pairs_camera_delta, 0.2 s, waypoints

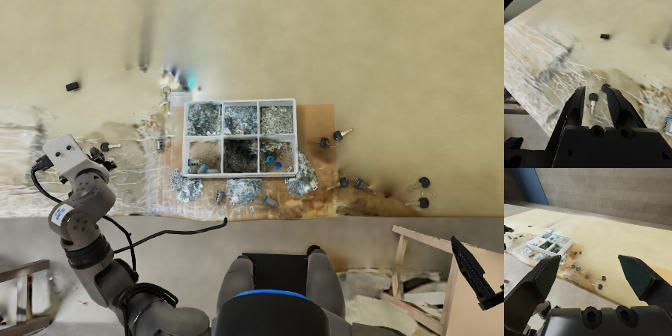R 304 81 432, -37 -80 48, 91 -40 4, 82. L -336 -26 679, -45 -46 77, 82 -55 15, 30. Camera 701, -6 -21 -97

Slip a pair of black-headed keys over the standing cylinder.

L: position x=-1 y=+2 z=+4 rotation rx=-1.9 ry=+5.3 rz=-8.4
